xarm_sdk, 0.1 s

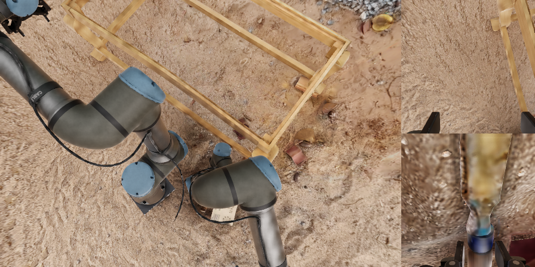R 203 107 30, -44 -27 -86, 53 -85 -1, 37. L 57 852 701, 0 12 -99, 100 -4 0, 88. Camera 69 14 1554, 19 22 -96, 76 -65 0
right.set_servo_cartesian([202.9, 106.9, 29.9, -179.7, 31.1, 32.4])
right.set_gripper_position(362)
left.set_servo_cartesian([56.6, 851.6, 701.2, -180.0, -6.7, 87.8])
left.set_gripper_position(849)

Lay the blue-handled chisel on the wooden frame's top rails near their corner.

right.set_servo_cartesian([202.7, 105.9, 28.9, -179.7, 31.1, 32.4])
right.set_gripper_position(0)
left.set_servo_cartesian([56.7, 851.5, 701.5, -180.0, -6.7, 87.8])
left.set_gripper_position(848)
